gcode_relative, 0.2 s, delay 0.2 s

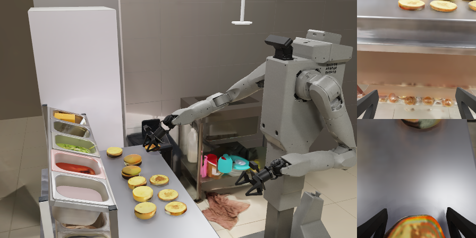R 739 -369 16, 74 1 -68, 0 -100 -1, 69. L 451 245 17, 93 -1 -35, 0 -100 2, 89. Base. Camera 1271 1472 895, -35 -87 -34, -93 37 0

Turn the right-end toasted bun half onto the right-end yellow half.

T1 G91 G1 X-3.4 Y3.0 Z5.8 A0.2 B0.4 C0.2 S68.7
T2 G91 G1 X0.0 Y0.0 Z0.0 A0.0 B0.0 C0.0 S89.3
